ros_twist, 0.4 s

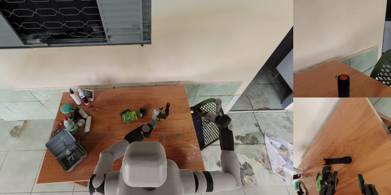R 509 -346 200, 67 47 -58, -29 -55 -78, 39. L 572 -141 95, 77 -60 -21, -62 -79 0, 49. Camera -98 1 1250, 57 0 -82, -2 -100 -2

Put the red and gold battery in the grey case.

right_twist: {linear: {x: 0.000, y: 0.000, z: 0.000}, angular: {x: 0.00, y: 0.00, z: 0.00}}
right_gripper: {position: 0.040}
left_twist: {linear: {x: -0.071, y: -0.016, z: 0.021}, angular: {x: 0.02, y: 0.12, z: 0.01}}
left_gripper: {position: 0.050}
